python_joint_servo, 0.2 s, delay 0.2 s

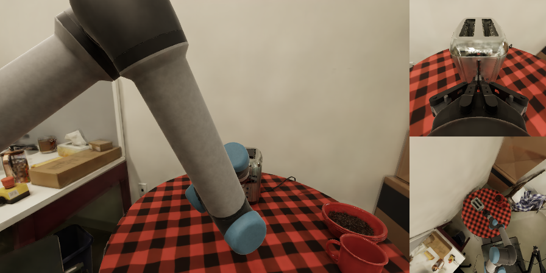R joints -203 -37 102 -193 -54 -37, 763 -20 118, 69 34 -64, 44 -90 0, 2. Camera 217 -354 457, 70 68 -24, 70 -72 0
arm.servo_j([-3.539, -0.642, 1.772, -3.364, -0.950, -0.638])
arm.gripper.move(0.002)

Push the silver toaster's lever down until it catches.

arm.servo_j([-3.539, -0.606, 1.758, -3.385, -0.952, -0.635])
arm.gripper.move(0.000)
